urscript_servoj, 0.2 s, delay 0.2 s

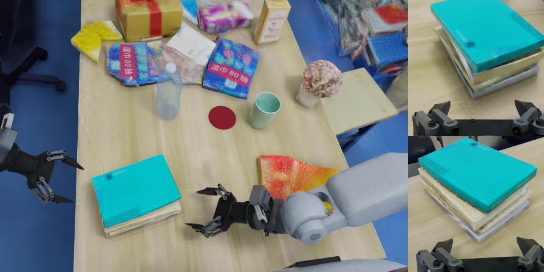R joints -160 -52 82 126 78 -4 29, 321 81 58, 36 68 -63, 88 -47 0, 89. L joints 159 24 -95 -59 -50 -35 79, 415 365 55, -16 -69 -70, -97 22 1, 90. Camera 74 209 872, 48 -20 -85, -16 -98 14
servoj([-2.7845, -0.9033, 1.4279, 2.2045, 1.3585, -0.0687, 0.4992]) # right
rq_move(1) # right
servoj([2.7726, 0.4261, -1.6664, -1.0382, -0.8810, -0.6095, 1.3836]) # left
rq_move(0) # left

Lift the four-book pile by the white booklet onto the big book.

servoj([-2.7679, -0.9993, 1.3549, 2.1381, 1.3704, 0.0242, 0.5110]) # right
rq_move(112) # right
servoj([2.7682, 0.4369, -1.5969, -1.0703, -0.8730, -0.6217, 1.2950]) # left
rq_move(113) # left
